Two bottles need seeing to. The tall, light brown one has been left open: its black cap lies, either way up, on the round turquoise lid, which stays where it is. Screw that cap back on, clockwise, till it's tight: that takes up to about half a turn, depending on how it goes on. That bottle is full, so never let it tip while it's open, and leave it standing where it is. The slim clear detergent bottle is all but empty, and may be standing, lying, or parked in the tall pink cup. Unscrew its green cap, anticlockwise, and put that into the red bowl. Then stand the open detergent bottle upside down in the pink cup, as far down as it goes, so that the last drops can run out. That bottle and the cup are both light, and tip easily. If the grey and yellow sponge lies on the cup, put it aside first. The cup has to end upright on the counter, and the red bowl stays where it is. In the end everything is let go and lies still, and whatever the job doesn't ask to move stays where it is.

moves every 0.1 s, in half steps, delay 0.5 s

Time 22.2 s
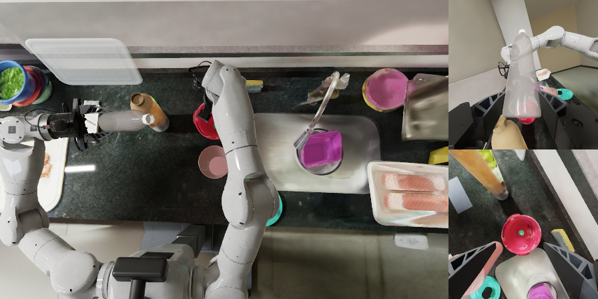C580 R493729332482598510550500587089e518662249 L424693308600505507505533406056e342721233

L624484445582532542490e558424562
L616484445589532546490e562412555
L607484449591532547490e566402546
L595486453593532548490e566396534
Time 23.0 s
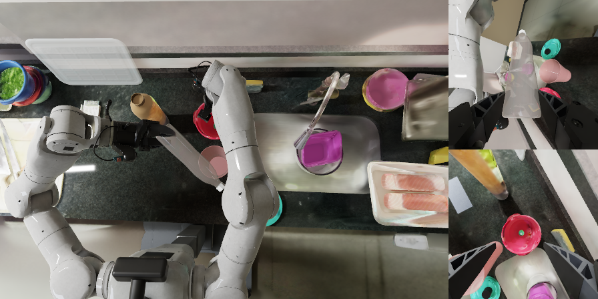C580 R493729332482598510550500587089e518662249 L469691294584555503447582480056e360701255

L538480484564518537490e547424485
L528484489554514531490e539438482
L520488491540512523490e528454485
L512490496525506513490e516474489
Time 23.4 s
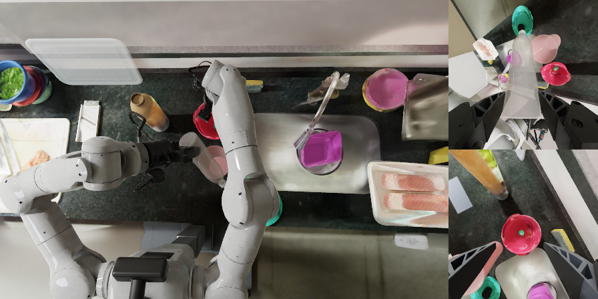C580 R493729332482598510550500587089e518662249 L484689288564571529424553539056e372681259

L507496497510502506490e509488496
hold
hold
hold
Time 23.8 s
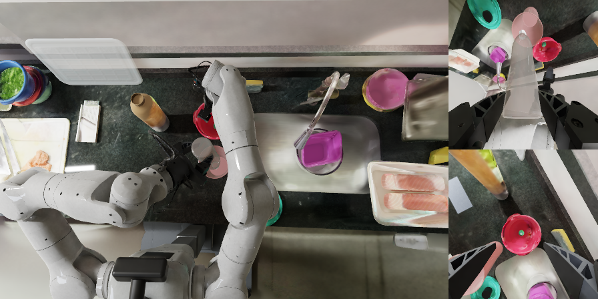C580 R493729332482598510550500587089e518662249 L491686285553567552423512562056e381668256

hold
hold
hold
hold
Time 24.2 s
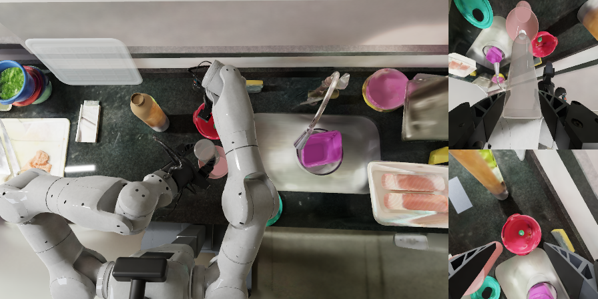C580 R493729332482598510550500587089e518662249 L492685285551566556424504565056e383665255

L503522507500498500490e501504503
L508582521499494502490e503516511
L514656527500492504490e506530520
L514704516500496504490e510542525
L509712489498504503490e510544525
L503682469496510502490e508540521
L499620467497510501490e506528513
L498552480e501512506
L499512494
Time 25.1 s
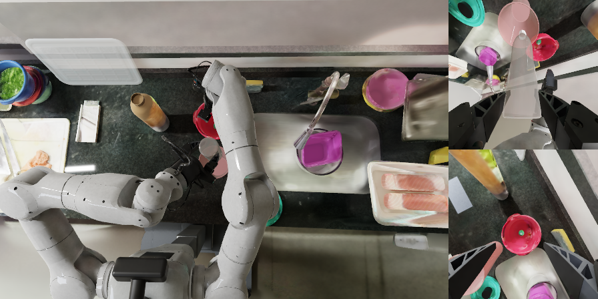C580 R493729332482598510550500587089e518662249 L494705290548565559421503561056e384668257

hold
hold
hold
L501502498
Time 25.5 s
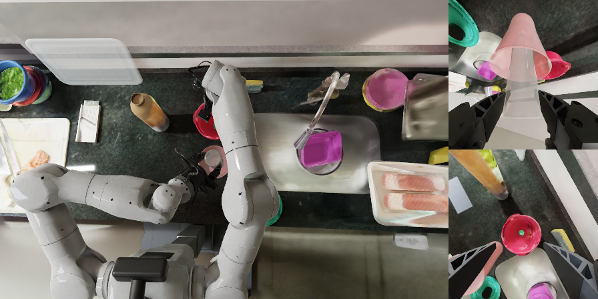C580 R493729332482598510550500587089e518662249 L495735286550565557423503564056e385675261

hold
L500508500
L500510500
L501514498
L501514498
L502516497
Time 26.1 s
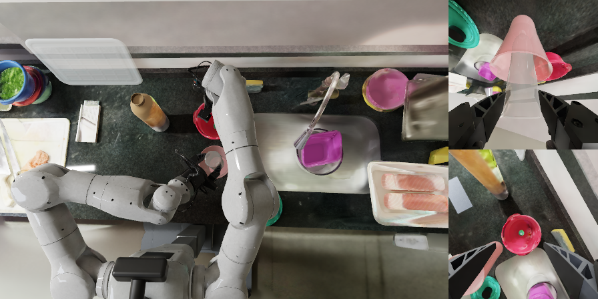C580 R493729332482598510550500587089e518662249 L495736285551565556424504564056e385675261

L502516497
L502514497
L502514497
L502510497
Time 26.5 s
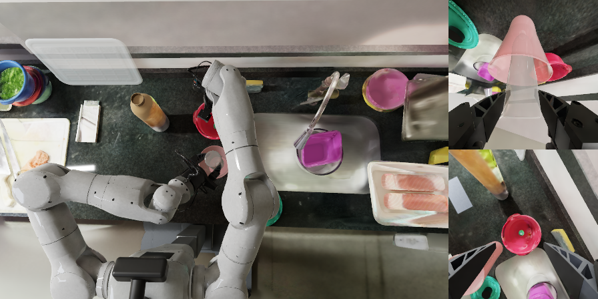C580 R493729332482598510550500587089e518662249 L495737286551565557423504564056e385676261

L500510496
L500500500
L500500500500500500490
hold
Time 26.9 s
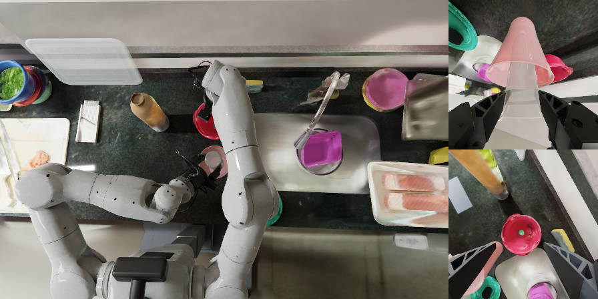C580 R493729332482598510550500587089e518662249 L495740286551565557423504564056e385677262

hold
hold
hold
L500502500500500500534
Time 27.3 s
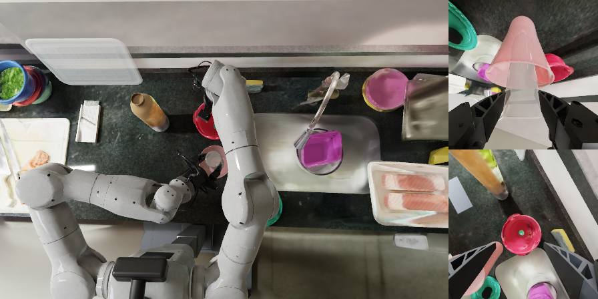C580 R493729332482598510550500587089e518662249 L495740286551565557424504565056e386677262

L500502500500500500534
L500500500500500500525
L500500500500500500507
hold
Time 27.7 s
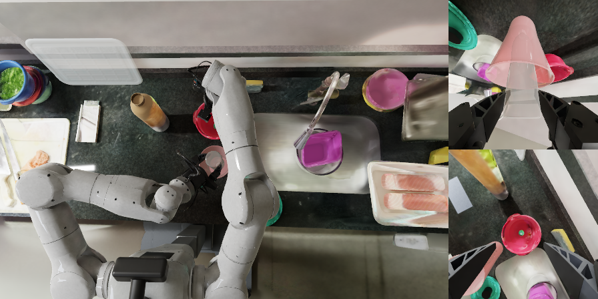C580 R493729332482598510550500587089e518662249 L495740286551565557424504564056e386677262

hold
hold
L500486500
L500472500
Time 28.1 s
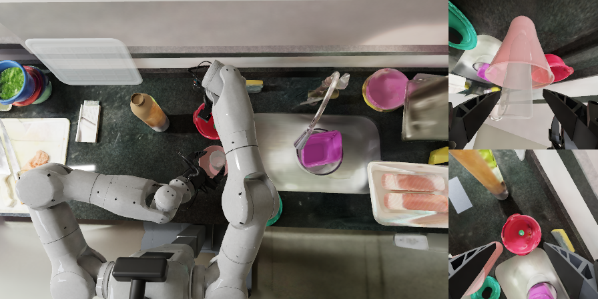C580 R493729332482598510550500587089e518662249 L495740286551565557424504564088e386677262

L491446495
L481428488500496500500
L467424473500494500500
L454428460499494502500
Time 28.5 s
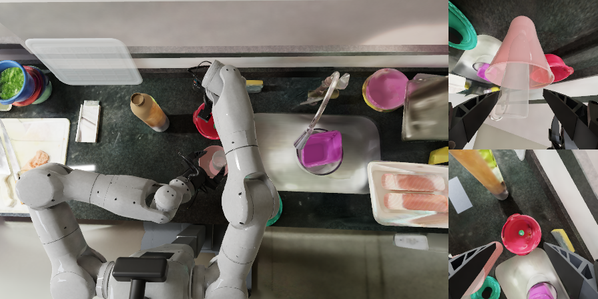C580 R493729332482598510550500587089e518662249 L495740286551565557424504564089e385676262

L448436454499492502500
L449438457499492502500
L463454465
L475464480501496498500
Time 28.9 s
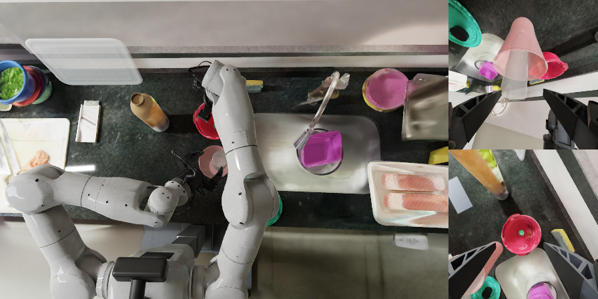C580 R493729332482598510550500587089e518662249 L492730283549566557422504563089e382672259

L487484490
L497492498e496486488
Le498490492
hold
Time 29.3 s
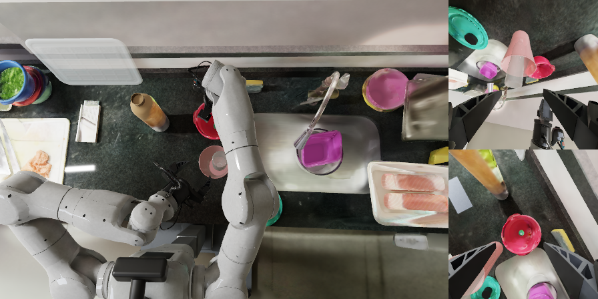C580 R493729332482598510550500587089e518662249 L482719274545568558419504559089e376666254

hold
hold
L502502497497500501500e500498500
L507514488493502500500e503500502
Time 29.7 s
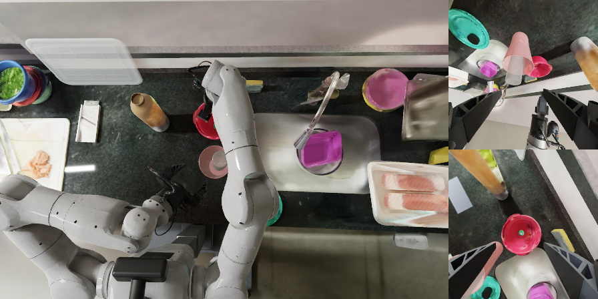C580 R493729332482598510550500587089e518662249 L480716272545568558418504558089e373664251

L515526476484504499500e509502505
L520542463472504499500e514506511
L529550452464504497500e519508514
L535558439458504495500e524510517
L539560430453502497500e528510520
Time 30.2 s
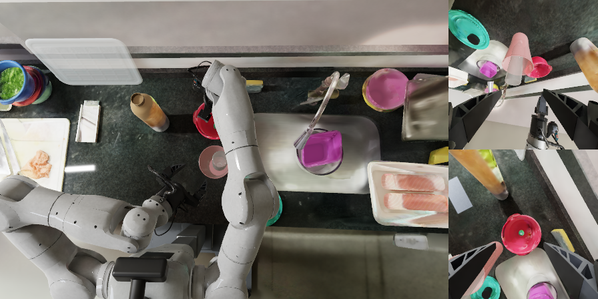C580 R493729332482598510550500587089e518662249 L480716272545569558418505558089e374664251

L543556419447500495500e532514520
L550548411441498492500e534516521
L554542409438494490500e536520522
L559532409435490488500e537522523
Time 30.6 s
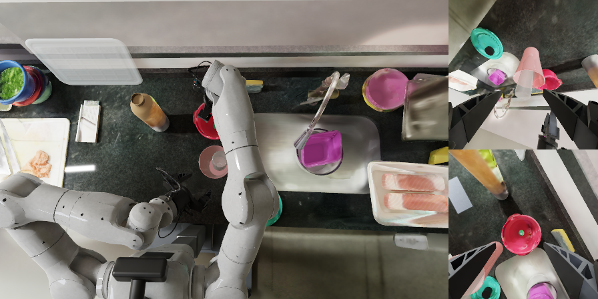C580 R493729332482598510550500587089e518662249 L485724263548578541420519557089e376665253

L564522412432486488500e540524523
L569510423434482489500e545526523
L575502436434476489500e547528522
L578500450434470489500e547532520
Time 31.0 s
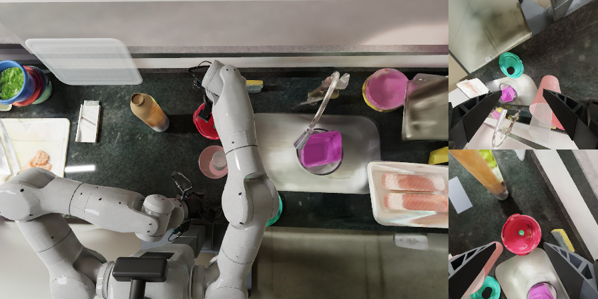C580 R493729332482598510550500587089e518662249 L494735246552585508422544544089e383668257

L580500470436466493500e548532518
L581504487439462495500e552534515
L581510506443458497500e551536513
L578522518448454501500e549536512
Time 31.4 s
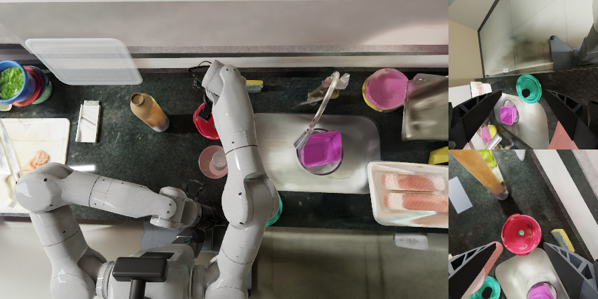C580 R493729332482598510550500587089e518662249 L508737229561575475424564507089e391672261

L573534531453452504500e549536509
L562548536455454508500e548536506
L554560545460454511500e546536502
L543568548466454514500e544536501
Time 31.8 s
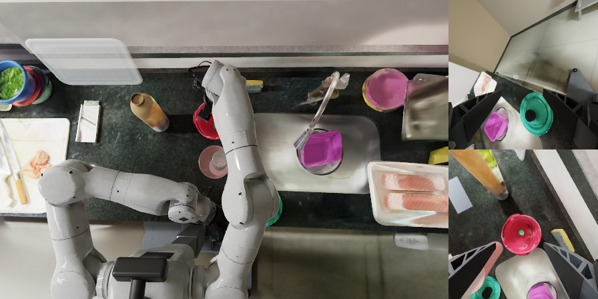C580 R493729332482598510550500587089e518662249 L525736224574556462433561458089e400678264

L533574546469456516500e540534499
L521580541473458516500e540532496
L513582536478460520500e538530495
L505580529481466519500e534526495
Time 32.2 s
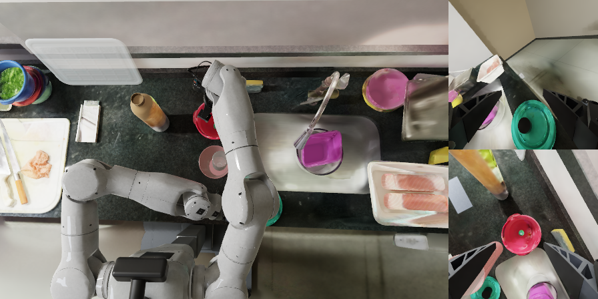C580 R493729332482598510550500587089e518662249 L539743231584547473453538420089e409685266

L500572523485470517500e529524495
L495566520488474516500e526522495
L493558512491478515500e522518495
L492546509492484514500e519514495
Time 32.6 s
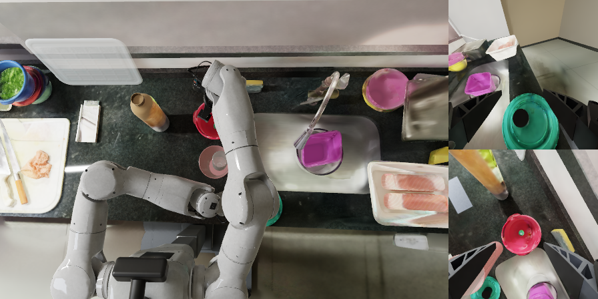C580 R493729332482598510550500587089e518662249 L545758242585553491480515403089e417692266

L493534503494490510500e514510497
L497520505497492505500e508506498
L499510502e506504499
hold
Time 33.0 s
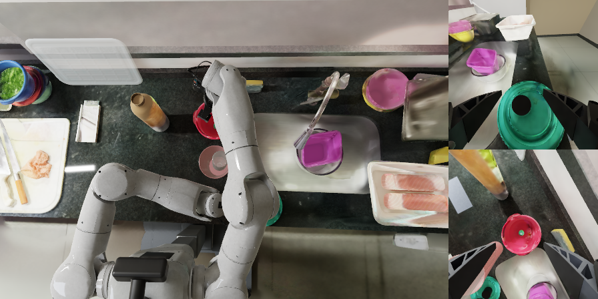C580 R493729332482598510550500587089e518662249 L544771247578562502500503400089e422696265

hold
hold
hold
hold
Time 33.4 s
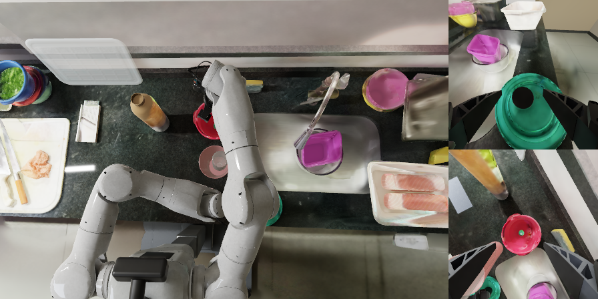C580 R493729332482598510550500587089e519662249 L543777248574567505508500400089e425698264

hold
R490508501500496504500e503504502
R461526502500486514500e507520511
R424546505500474526500e510538522
R391560501502464539500e512558531
R371560500504462550500e516574536
R365550498506464558500e517584534
R369534499510468563500e517590529
R386516502514476565500e520588522
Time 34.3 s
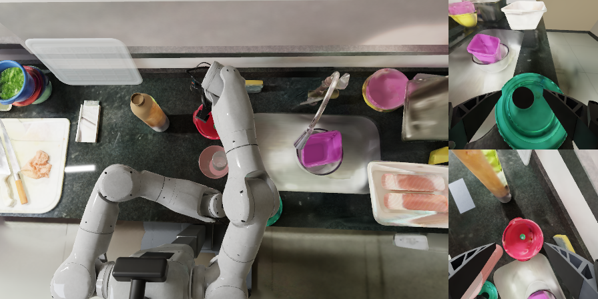C580 R488732333475596509543503590089e519665251 L543777248574567506508500400089e425698264

R408498504513486562500e519582514
R436490508511494554500e516572508
R459486510509498543500e511556505
R480488509506500525500e506534501
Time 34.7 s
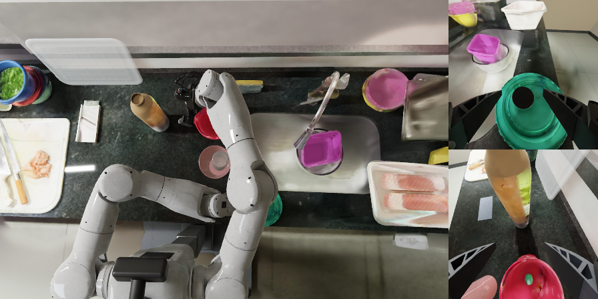C580 R465743333445584503518509598089e522677257 L543777248574567506508500400089e425698264

R494494506503500511500e503514499
R500494504
hold
hold
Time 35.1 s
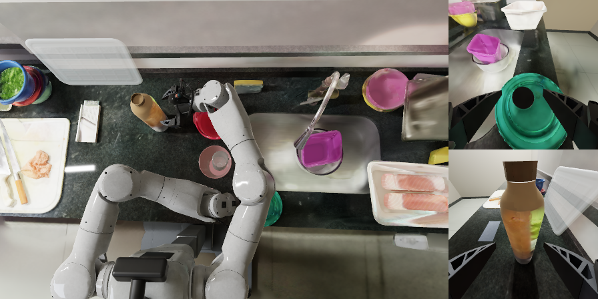C580 R445744333415553500502502600089e525694260 L543777248574567506508500400089e425698264

hold
hold
R496504500 L501504498500500500483
R491506499 L503508499500500500483
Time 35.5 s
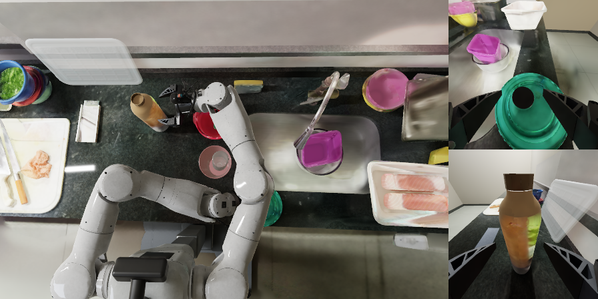C580 R442742334410543501501500600089e525698260 L543777248574567506508500400089e425698264

R484508499 L503512499500500500490
R481508500 L503514499
R480510502 L504516498e497526501
R487506502 L501512498e494528501
R487506502 L501508498
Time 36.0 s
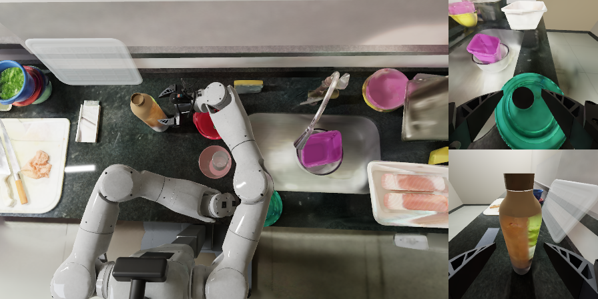C580 R442742334410543501501500600089e525698260 L543778248574567506508500400082e425698264

R487504502 L501508503
R486506500 L502510504
R490504501 L503510499
R490504501 L502508497e496522500
